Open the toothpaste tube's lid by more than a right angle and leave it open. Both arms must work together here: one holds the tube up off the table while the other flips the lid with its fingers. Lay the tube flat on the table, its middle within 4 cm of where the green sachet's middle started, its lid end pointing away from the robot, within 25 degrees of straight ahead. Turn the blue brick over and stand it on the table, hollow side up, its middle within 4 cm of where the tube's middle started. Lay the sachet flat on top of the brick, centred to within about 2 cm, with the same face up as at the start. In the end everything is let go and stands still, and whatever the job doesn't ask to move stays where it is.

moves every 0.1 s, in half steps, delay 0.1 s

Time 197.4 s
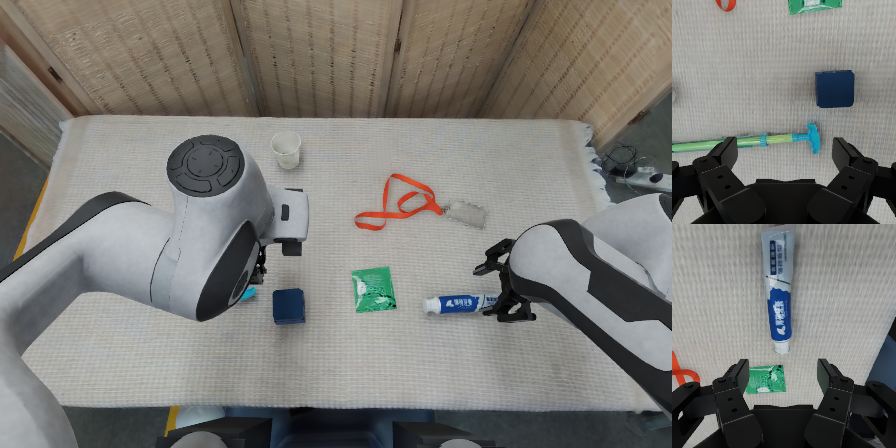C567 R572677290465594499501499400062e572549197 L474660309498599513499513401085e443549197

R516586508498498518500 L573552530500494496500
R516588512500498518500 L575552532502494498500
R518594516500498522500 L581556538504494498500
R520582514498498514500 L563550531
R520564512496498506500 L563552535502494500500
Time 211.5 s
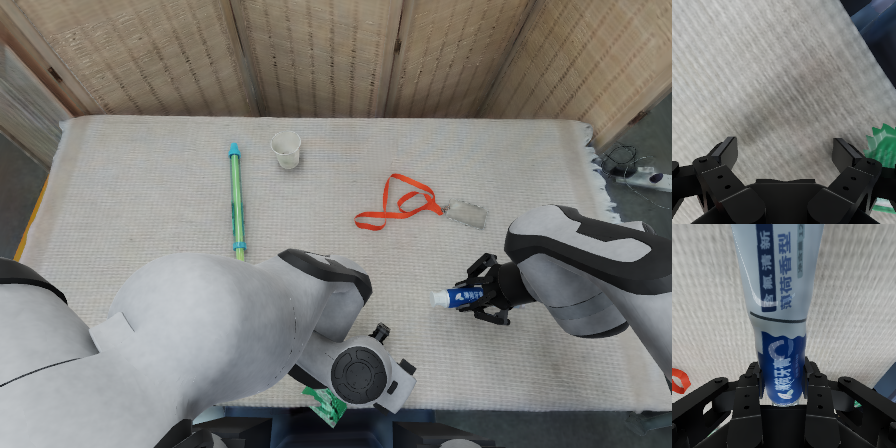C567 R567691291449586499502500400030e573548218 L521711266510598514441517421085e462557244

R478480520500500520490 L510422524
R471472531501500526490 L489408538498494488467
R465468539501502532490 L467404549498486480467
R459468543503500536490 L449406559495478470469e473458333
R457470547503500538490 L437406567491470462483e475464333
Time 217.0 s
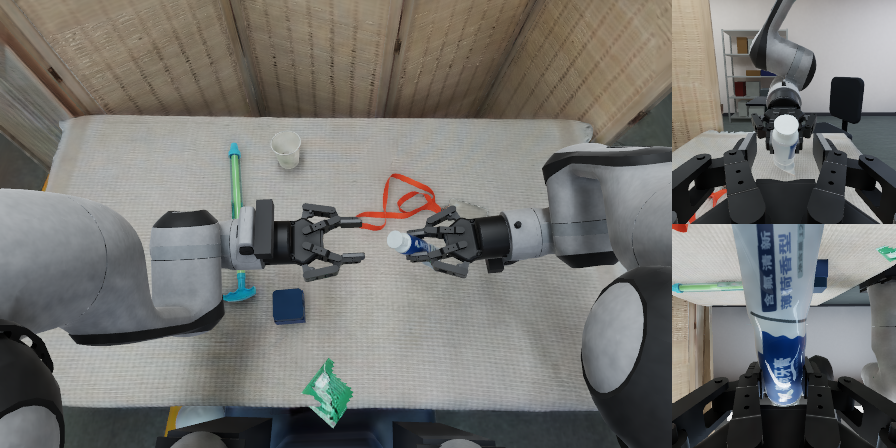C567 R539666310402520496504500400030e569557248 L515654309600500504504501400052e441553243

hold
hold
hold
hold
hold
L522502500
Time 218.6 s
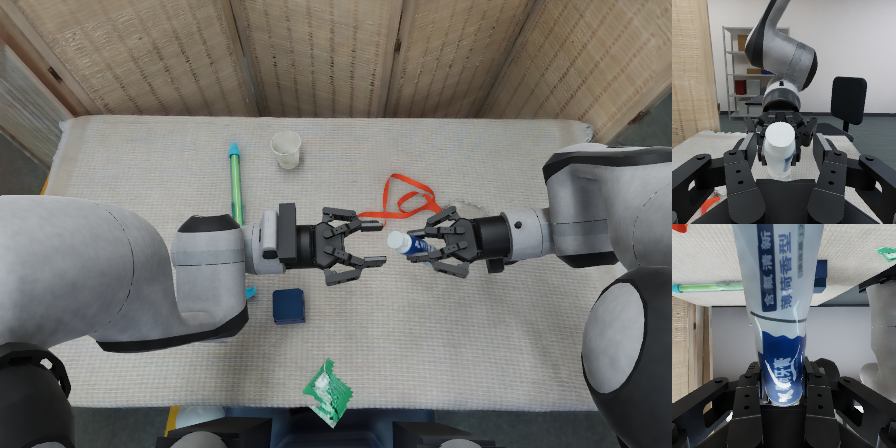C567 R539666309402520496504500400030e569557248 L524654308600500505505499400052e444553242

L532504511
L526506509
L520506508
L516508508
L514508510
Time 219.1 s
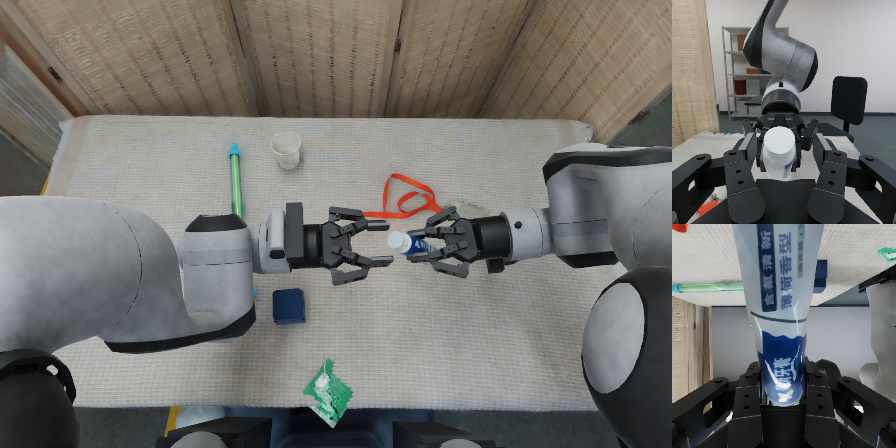C567 R539666309402520496504500400030e569557248 L527654308600501505505500400052e445553242

L514508510
L514506510
L514508508
L510508508
L506508506
L500508504
L496504504
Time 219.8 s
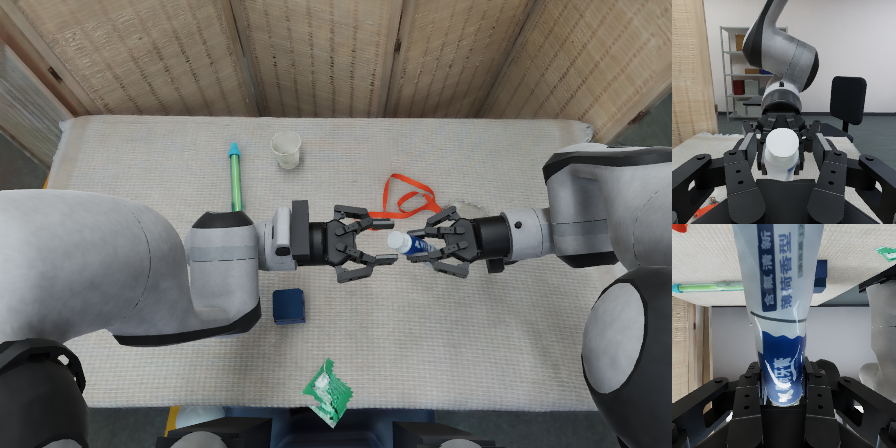C567 R539666309402520496504500400030e569557248 L529654309600500504504500400052e445554244

L496500500
L496496498
L498496496
L498496496
L498494496
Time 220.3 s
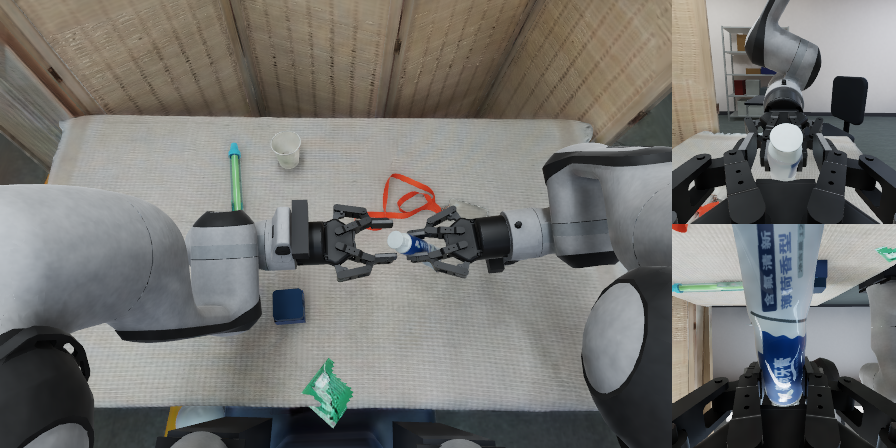C567 R539666309402520496504500400030e569557248 L529655310600500504504500400052e445554245

L498494496
L498494496
L498494496
L498494496
L498494496500502498460
L498496496500502498460
L498498496500500500460
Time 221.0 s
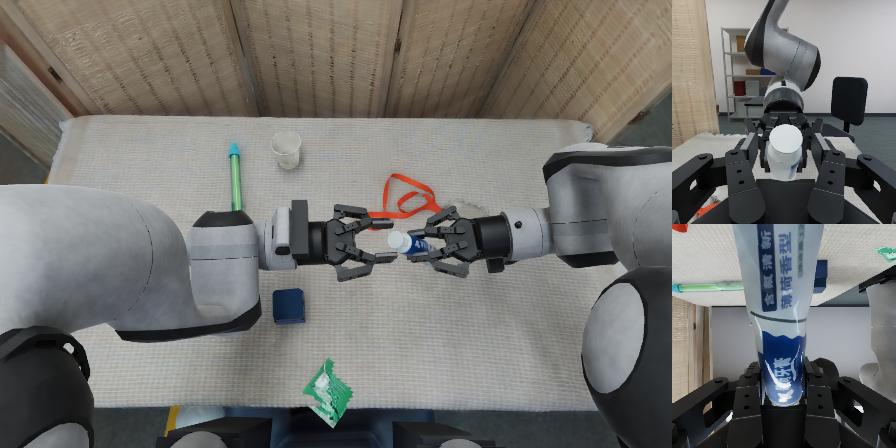C567 R539666309402520496504500400030e569557248 L529655310600500504504500400042e445554245

L498500496500500500465
L498500498500500500471
L498500498500500500471
L498500498500500500471
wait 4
R504498500500500486490 L498498498500500518490
R512494500501500470490 L498494498497500534490
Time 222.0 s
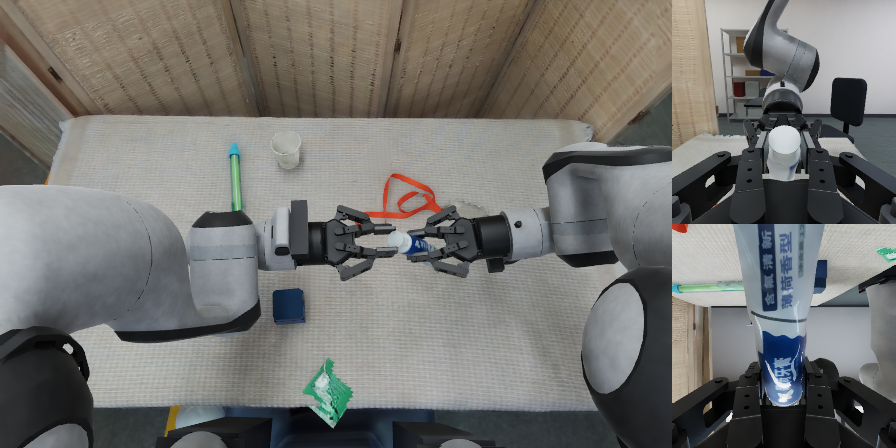C567 R539666310402521495505500400030e569557247 L529655309600500504504500400029e445554244

R518490500501502456490 L498492498497500550490
R520480498503502450490 L498482496497502558490
R518472492503504450490 L498476490499504560490
R518474490503504450490 L498478488499504560490
R518478488503504448490 L500484488499504560490
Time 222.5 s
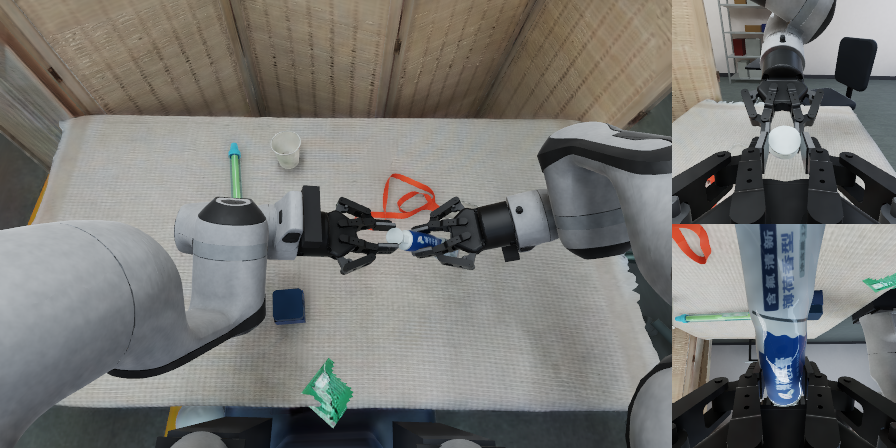C567 R542665311411545494506499400030e569552234 L528654310596527505505499400029e446550230

R518484492503504448490 L502490490499504560490
R516484496505504446490 L502494494499504560490
R516484500505504446490 L504494498501504558490
R516484502505504446490 L506496500501504558490
R516482502507504448490 L508496502501504558490
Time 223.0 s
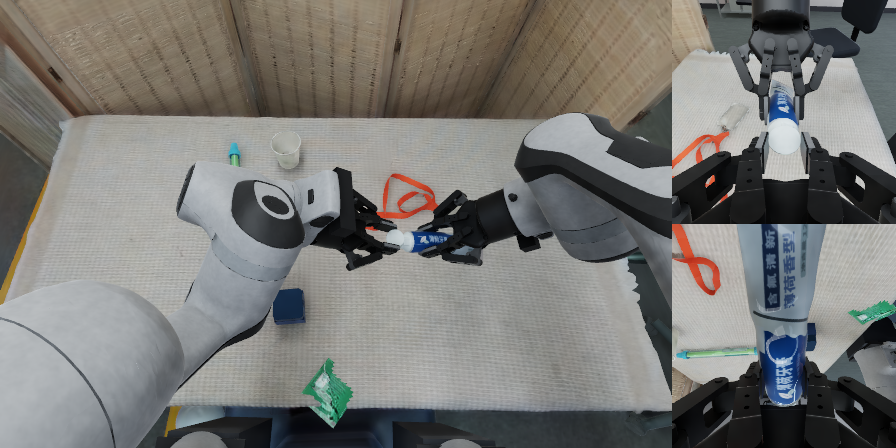C567 R544661309430571494506498400030e571548216 L528651309580560503505498400029e447548215

R514488504507504464490 L508498502501502542490
R514488504507504466490 L510498504501502538490
R514488502505504464490 L510500502501502540490
R512492502505504466490 L510502502501502536490
R512486506505506464490 L510498506501502540490
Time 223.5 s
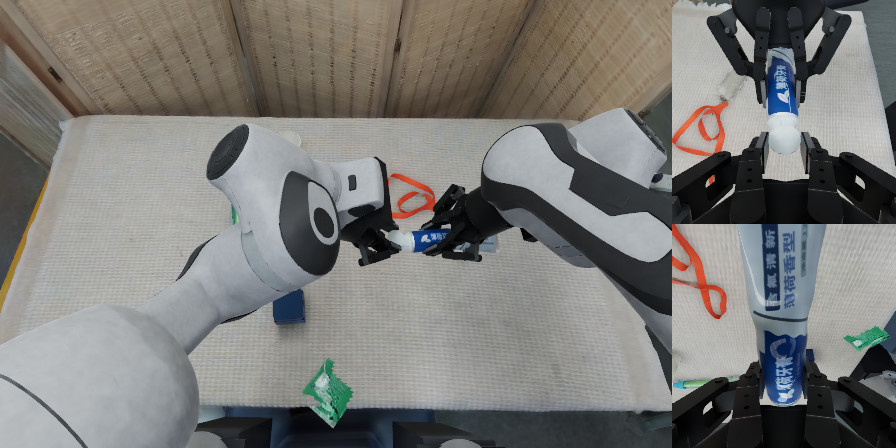C567 R545658309450586495507498400030e571548207 L529650308560580502505499400029e449548211

R512484506505506462490 L512496506501502542490
R512484504505506466490 L512496506501502536490
R514488504504506476490 L512498506500502524490
R512494504504506488490 L510500506500504512490
R512498504504506494490 L510502506498504506490
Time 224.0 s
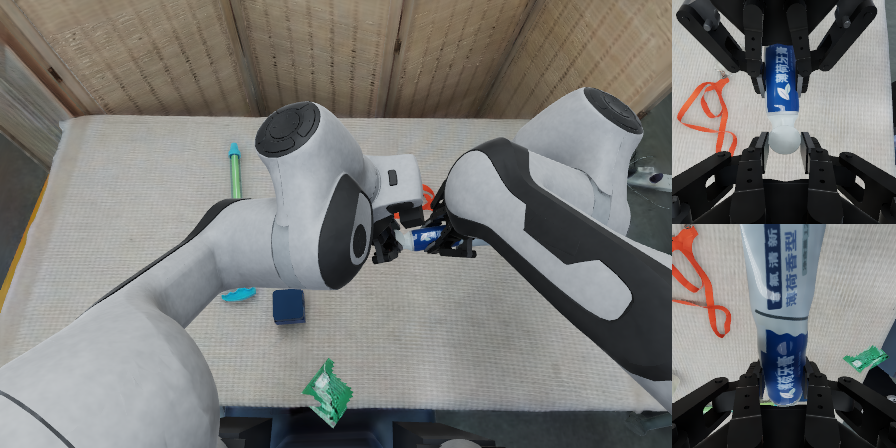C567 R546656309467594496506498400030e570548202 L529649308543590503505500400029e450548211

R510500504504504496490 L510504506
R510500504504504496490 L510504506
R510500504504504496490 L510504506
R510500504 L508504504
R508500502 L506504504
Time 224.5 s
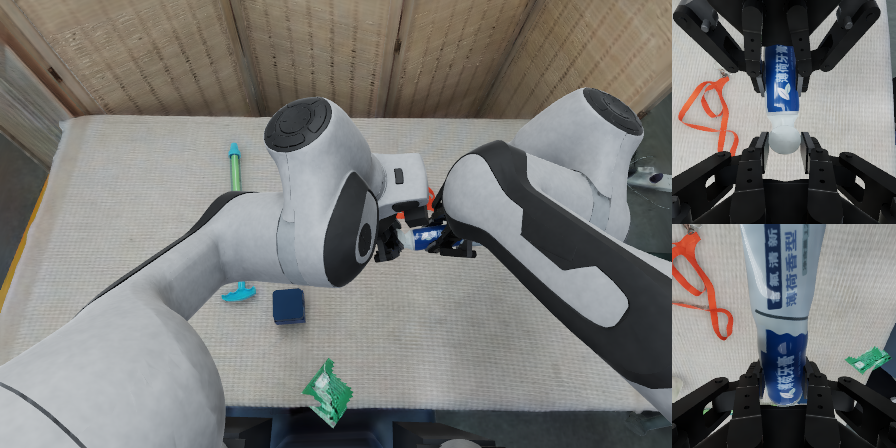C567 R546656310468595497504499400030e569548202 L530649309541591502503501400029e451548211

R504500502 L502504502
hold
hold
hold
hold
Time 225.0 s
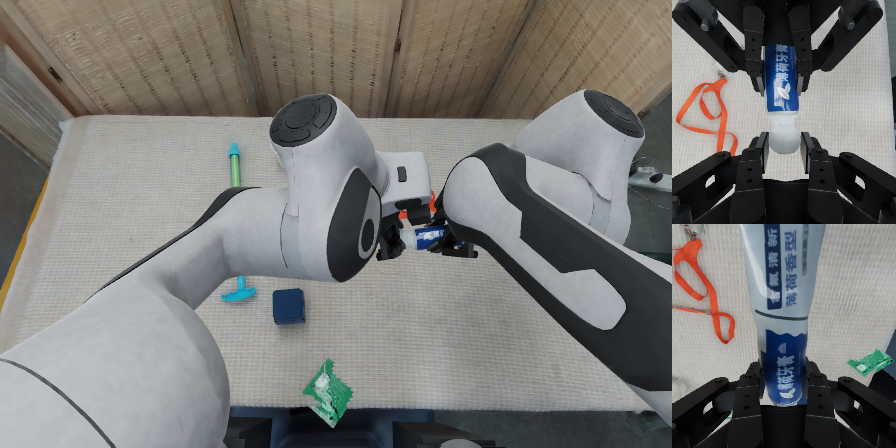C567 R547656310469595498503499400030e569548201 L531650309541591501502500400029e451548213

hold
hold
L498500500500498500523
L498500500500498500523
L498500500500498500523
L500498502502500500515
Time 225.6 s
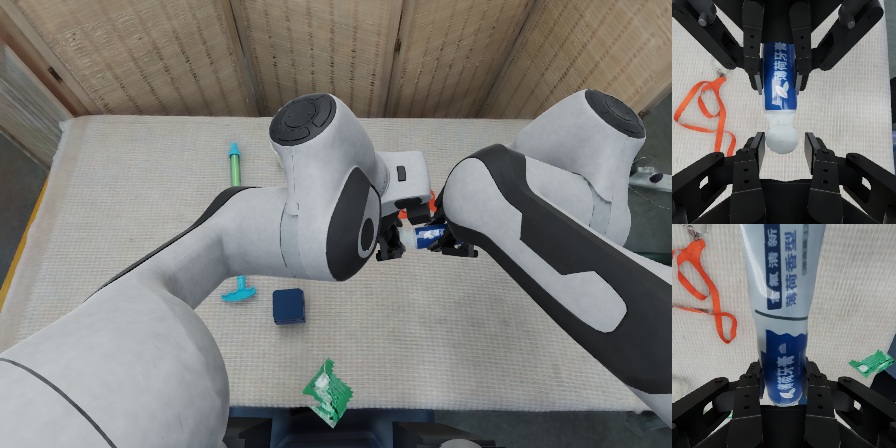C567 R547656310469595500503501400030e569548201 L530650309540591500504498400043e451548213

R498504494
R498506494
R498508494
R498506494
R498504496
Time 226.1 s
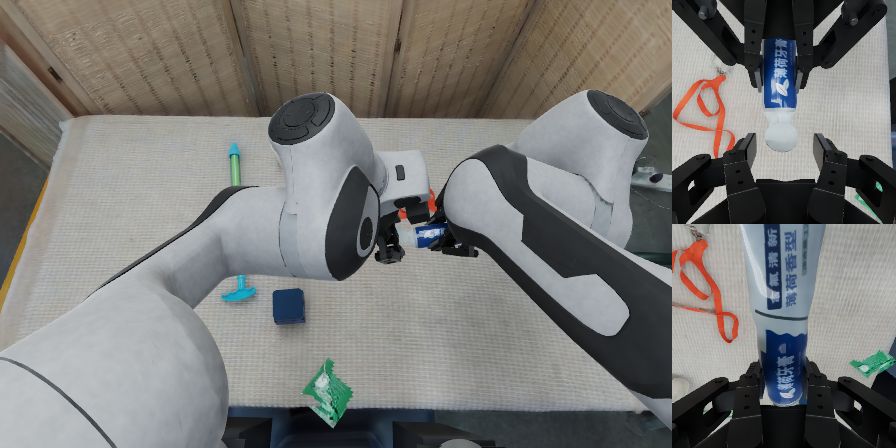C567 R547655310469595500503501400030e569548200 L530650309540591500505498400052e451548213

hold
hold
hold
R498500504 L486472498
R498500504 L470446495
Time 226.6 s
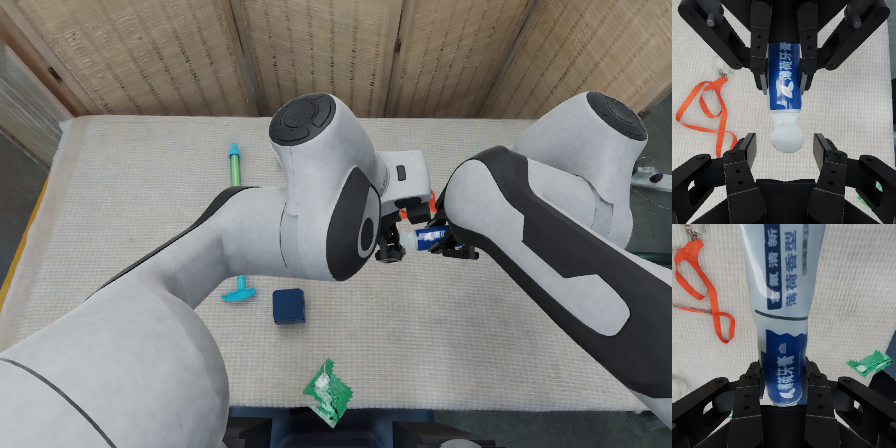C567 R547656309469595499504500400030e569548200 L530649309541591501504499400052e451548212

R496500504 L464436495
R488514504500514502490 L438444487500500504533
R480528506500530504490 L418462476500500508533
R480530506502532504490 L427482474498500510531
R474540503502538504490 L415502470498498512519
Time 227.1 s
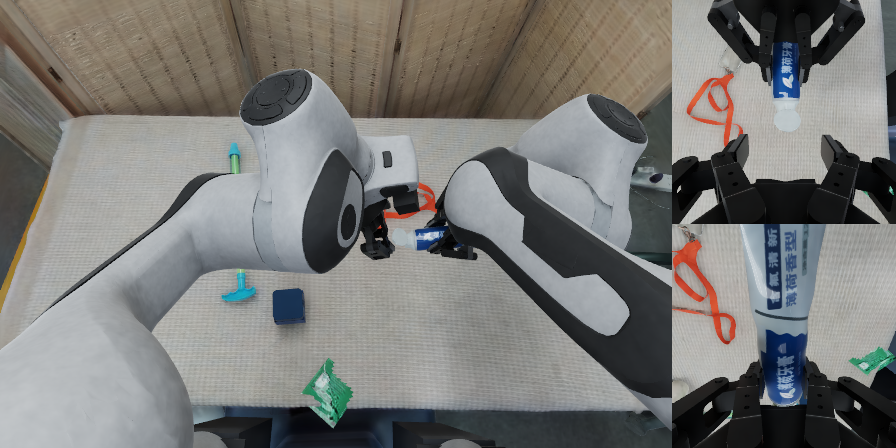C567 R547657310468595500499500400030e569548200 L524642309540592502503501400071e450548206

R470544503504542502490 L409516466498498514508
R468542503504542502490 L409520466498498512500
R466544503504544502490 L401522464498498514500
R466544501504546504490 L397522462498498514500
R470542503504542504490 L405518464498498514500
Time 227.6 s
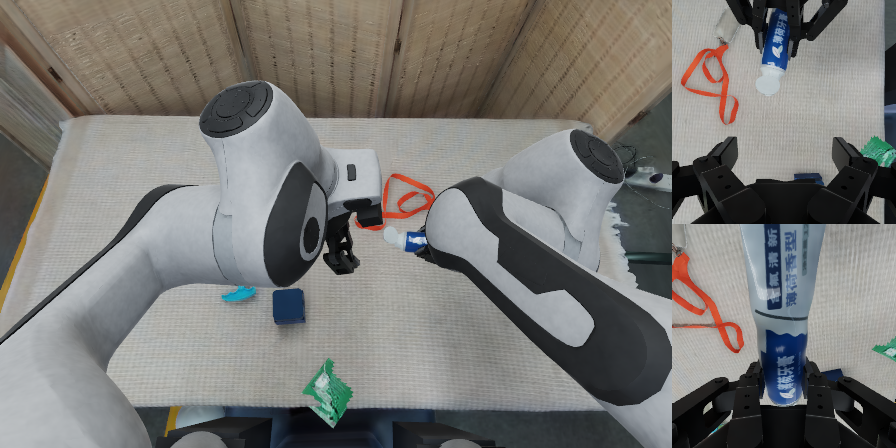C567 R544663310467594508477501403030e568548200 L510645306533594502504500400085e449549198

R472546501504546504490 L403522462498498514500
R472550503504548502490 L403526462498498514500
R476544504502542502490 L419524466498498510500
R472550503502546502490 L419530464498498510500
R470554503502552504490 L419538464498498510500
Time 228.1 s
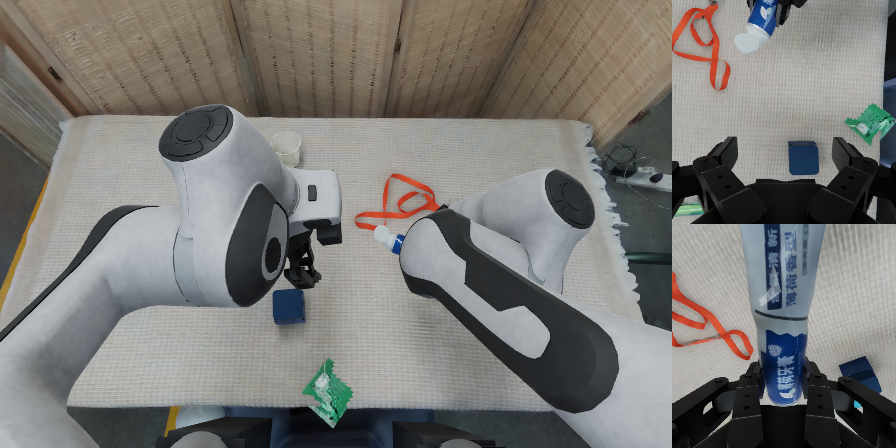C567 R539670310468593518455502411030e567548202 L495650302526597501504500400085e449551192

R470560505504558502490 L423550462498498508500
R468564501504560502490 L427558464500498508500
R468568499502560502490 L437566469
R470568499502562502490 L447570471e494502492
R472568501502562500490 L455574473e494498504
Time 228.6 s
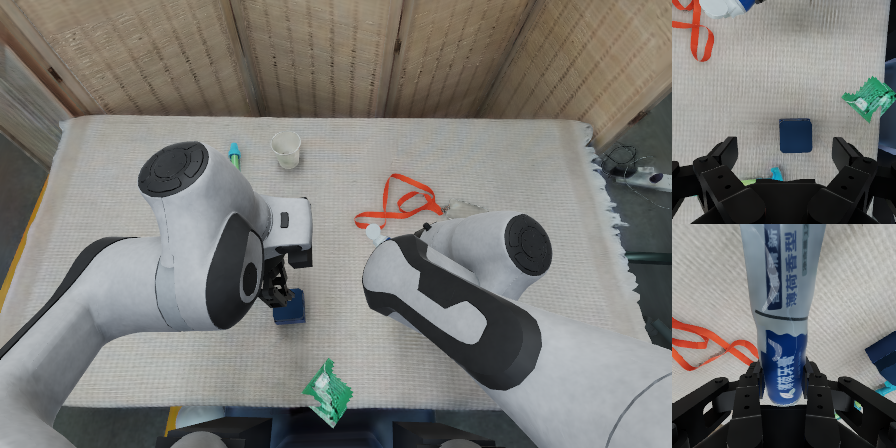C567 R534678310472591530428501430030e564547209 L484660297521598500504499400085e449552189

R474568503502562500490 L463576473
R474566507502560498490 L471578473
R478560516498554496490e416530614 L477582474498498494500
R484554518502546496490e422530604 L488560482496496492500
R490556510496536494490 L490562482496496492500
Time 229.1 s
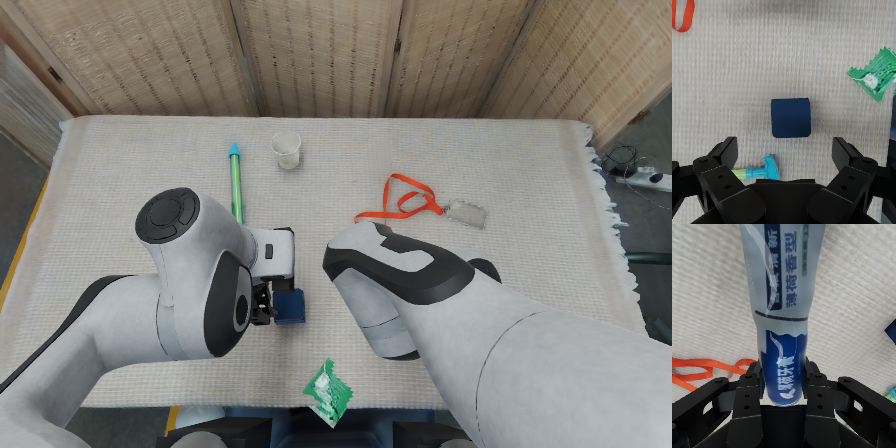C567 R528687308480590538409497458030e555549222 L476673292518598502504501400085e448551191

R494552508500526494490 L498542490496496492500
R500540512504522492490e419528540 L504528494498496492500
R498546514506530492490e394534522 L498540490498496492500
R494536512506526492490e402530508 L500532492498496492500
R490546510506520494490e396534506 L500528492498494492500
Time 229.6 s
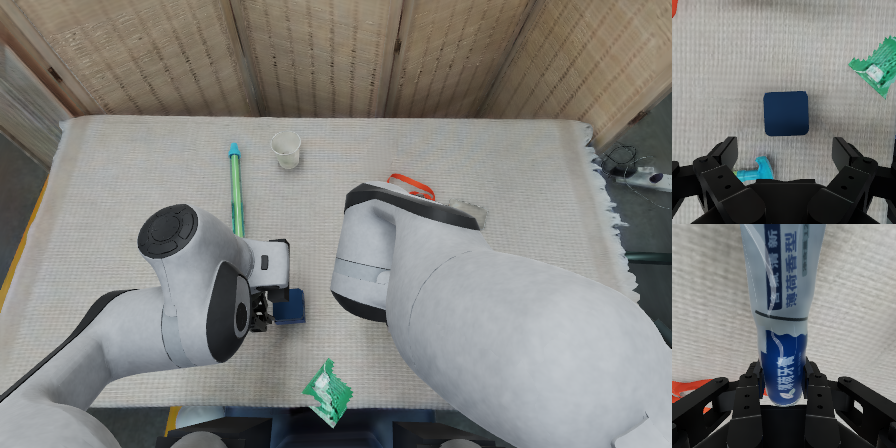C567 R527694309485590540404496473030e546553232 L474679291518598501503501400085e448550195

R494556510504512492490 L504518494496494494500
R502562506502508492490 L506510496498494494500
R510562502500508492490 L508508498498496494500
R514556500498508492490 L508506498498496494500
R514544500498508494490 L506506498498496494500
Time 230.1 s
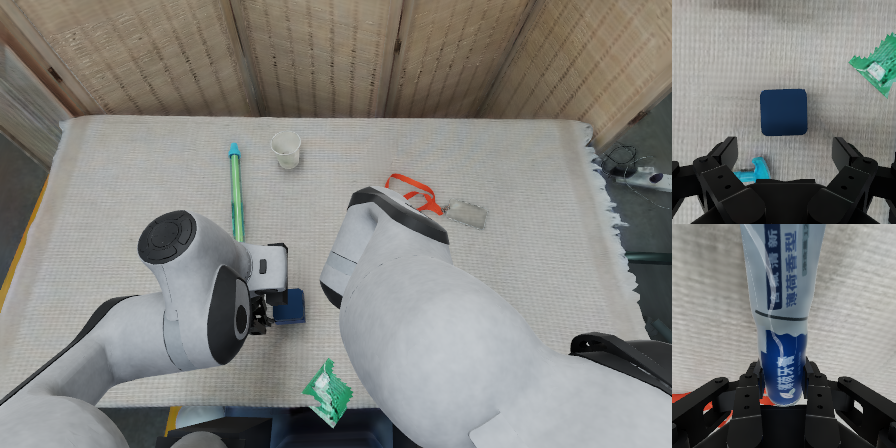C567 R524701310487589544403498477030e534557233 L474681290519598501504500400085e448549197

R510536498498508496490 L504506498
R506534496498508496490e448526499 L500504500e510500502
R506534496498508498490e448526497 Le512502498
R506536494498508496490
R508536492496506496490 L496500500
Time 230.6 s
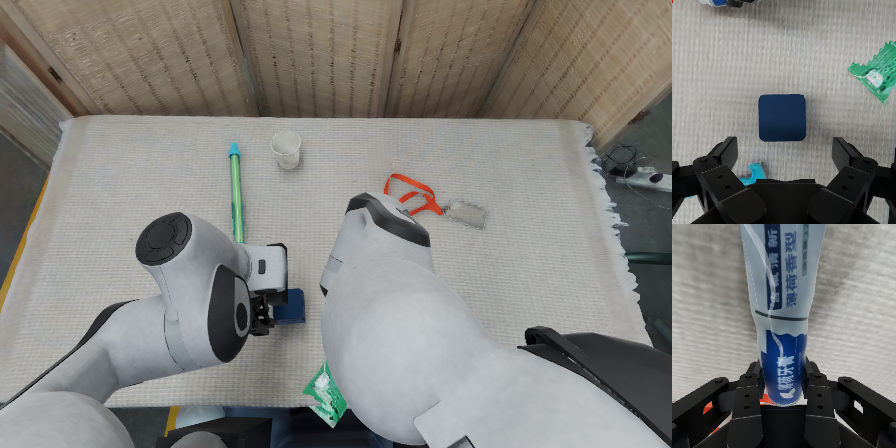C567 R525705311488589544403498478030e529560234 L475682290522598501506499400085e448549199

R512530492496506494490 L496498502
R512522494496504494490
R510516494496504496490
R508514494498504496490 L502496500
R508514494496504496530 L502494500
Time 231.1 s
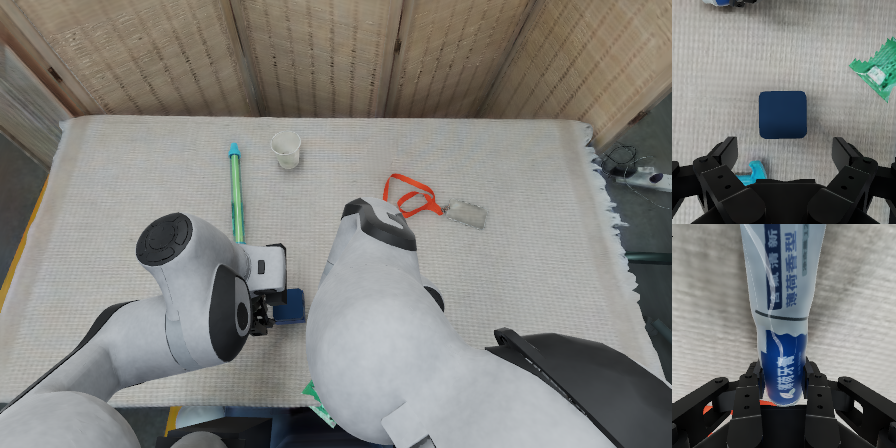C567 R525707311489589544402499478030e525562234 L474683290521598501506499400085e449549199

R508514494498504496530 L504494500
R506512494498504498530 L502494500
R504508496498502498524 L502496500
R502504498500502498512 L502496498
hold
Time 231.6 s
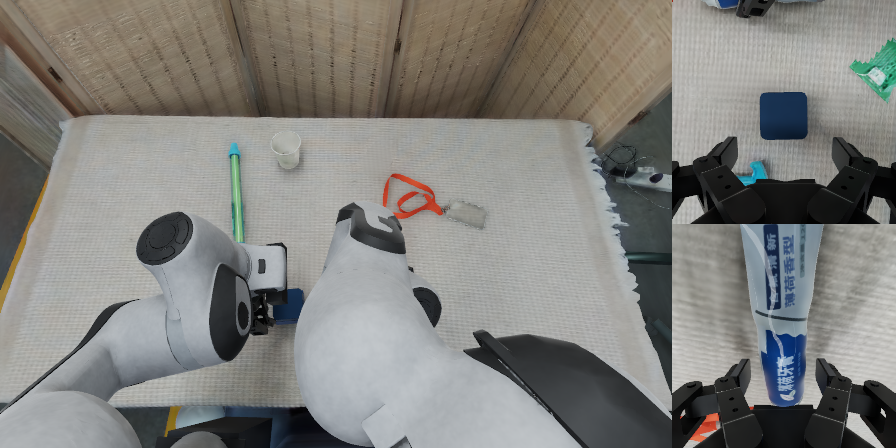C567 R526709310491590543402500480060e523563234 L474682290521598501506499400085e449549199

hold
hold
hold
hold
hold
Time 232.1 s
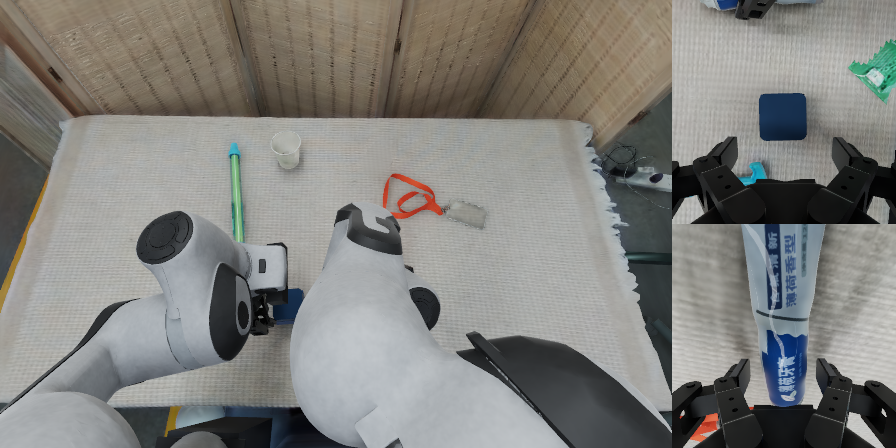C567 R526709310491590543402500480060e522563233 L475682290521598500506499400085e449549198

hold
hold
hold
hold
hold
hold
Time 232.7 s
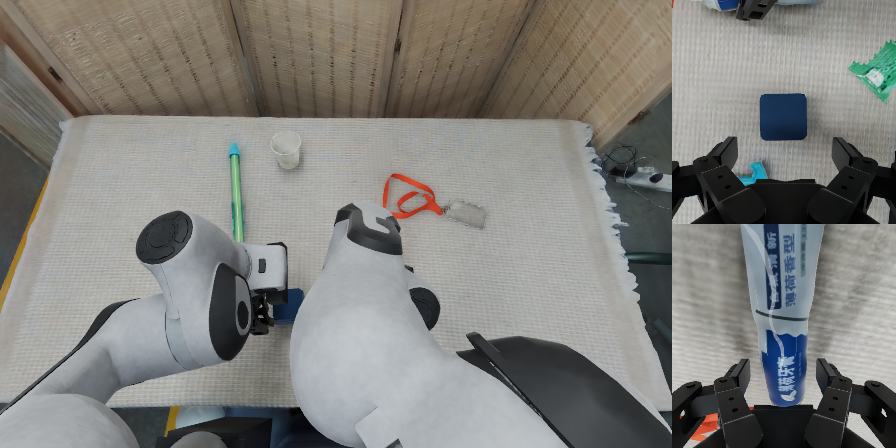C567 R526709310491590544402500480060e522563233 L475682290521598501506499400085e449549198

hold
hold
hold
hold
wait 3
R500468500 L508520502500500510500
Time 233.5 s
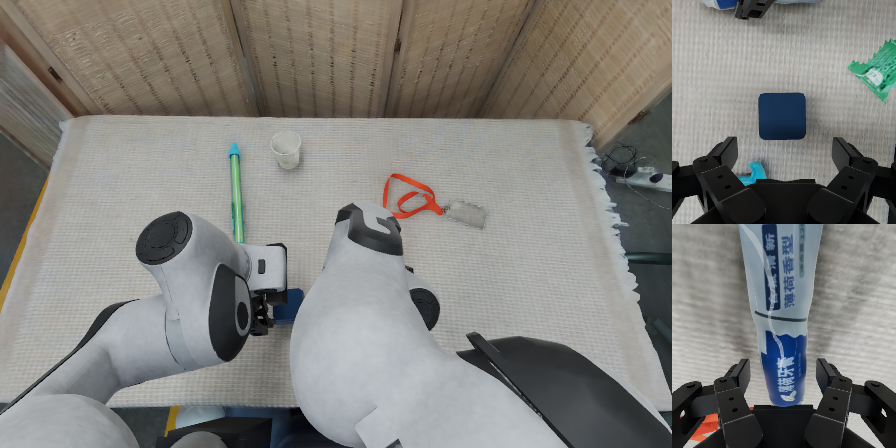C567 R526709310492590544402500481060e522563233 L474682290521598500506499400085e449549198

R500438500 L516538502500500518500
R496432500 L516542502500500520500
R498418498496496516500 L522560504497500526500
R506412494491494528500 L524572508497502528500
R518412490487492540500 L526582513497502526500
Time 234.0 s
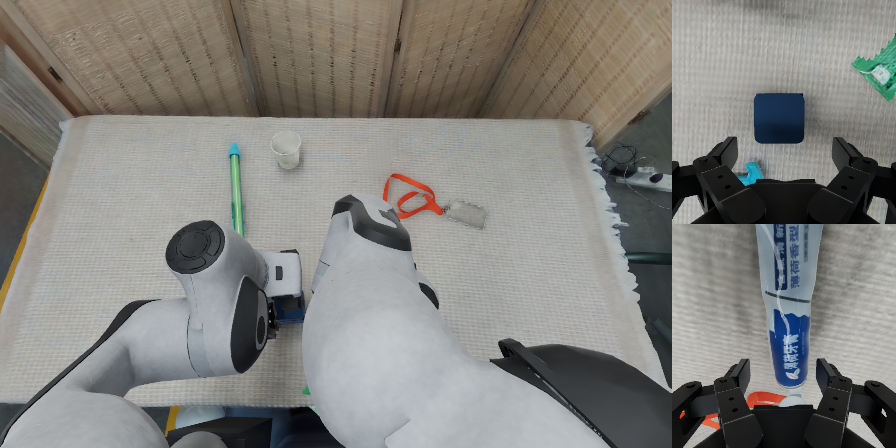C567 R527702311494590543402503481060e528560232 L476686289511599502507501400085e452549201

R526416489487494546500 L530582515496502516500
R524420482489496546500 L534574515494502508500
R515434474491494544500 L532564517494502500500
R503448468491494538500 L532554517496502496500
R495460470491494530500 L532544515496502494500
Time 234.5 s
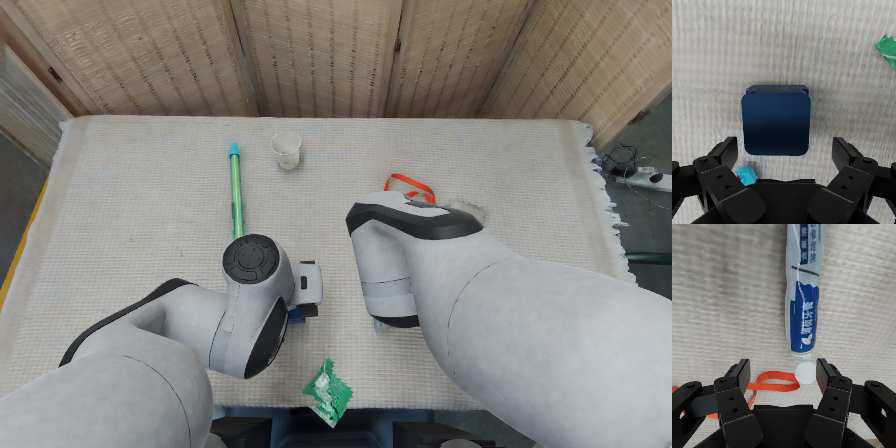C567 R533692313477590537403484480060e552551229 L476698289497600501507501400085e454549217

R494466476493496526500 L530538513498502492500
R494472480494496522500 L532532511498502492500
R496474482494496520500 L530530511498504492500
R500472484494496520500 L530530509498504492500
R500472484496496518500 L530528511498504492500
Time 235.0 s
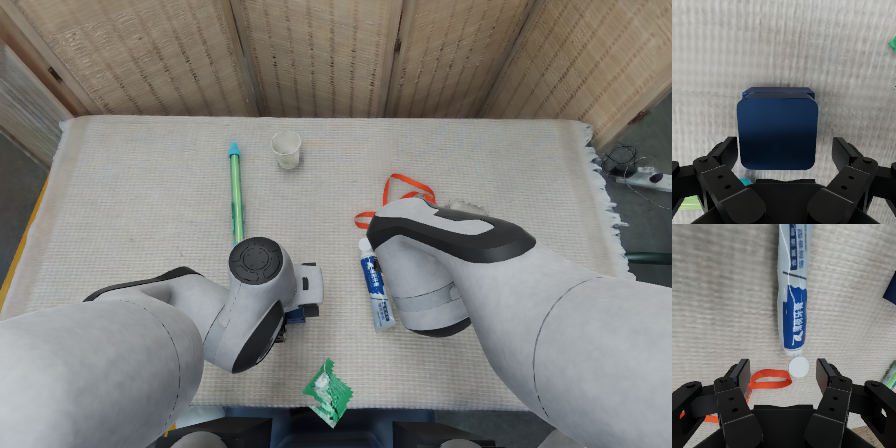C567 R534688311467588533406473479060e563549224 L476703289497600500508501400085e451549227

R496474484496496516500 L530524511498502492500
R494478484498496514500 L530518511498502492500
R490482484498498512500 L528514511498502492500
R490484486498498510500 L528512511500502492500
R490486486498496508500 L526510511500502492500
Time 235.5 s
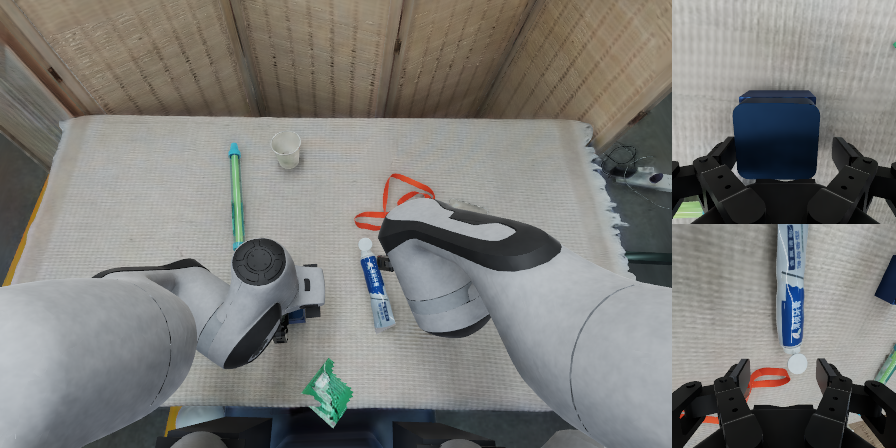C567 R535687310464587532407469479060e566548222 L477705289497600500508500400085e448550232

R492486488500496506500 L526510511500502492500
R496486492 L524510506498504492500
R496490496 L520510502496502494500
R496494498 L512508498
L506504498
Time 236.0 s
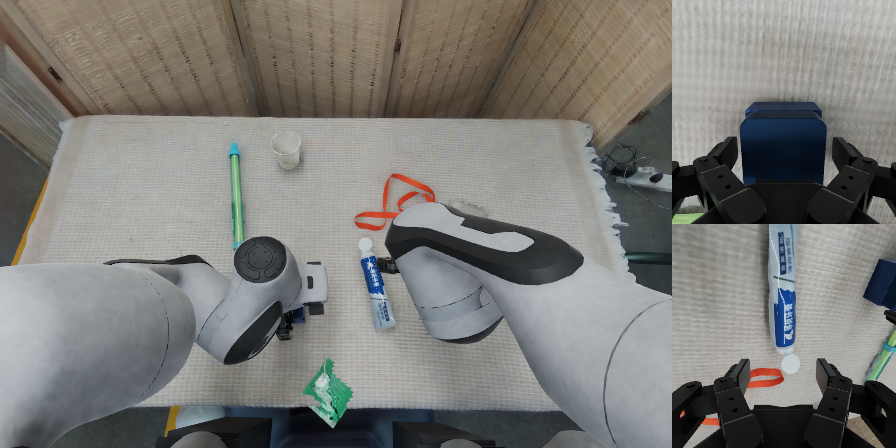C567 R534685309460586532409465478060e570548219 L480706290500600500507500400085e447551235

R498504502
R500506502 L496496500
R504506504 L494496502
R504508504 L494496502
R506508504 L494496502
